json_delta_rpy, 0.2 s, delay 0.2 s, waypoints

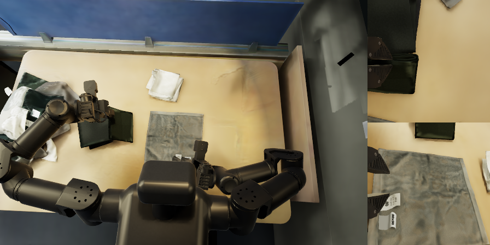R 199 -27 110, 33 43 -84, 1 -89 -45, 34. L 395 321 143, 13 2 -99, 20 -98 0, 9. Camera 50 -42 1193, 30 0 -96, 4 -100 1

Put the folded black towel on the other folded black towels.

{"right": {"position": {"x": 0.3, "y": 0.2, "z": 0.0}, "grip": 0.31}, "left": {"position": {"x": 0.8, "y": 10.6, "z": 3.4}, "rotation": {"roll": 0.0, "pitch": 0.0, "yaw": 0.7}, "grip": 0.00}}
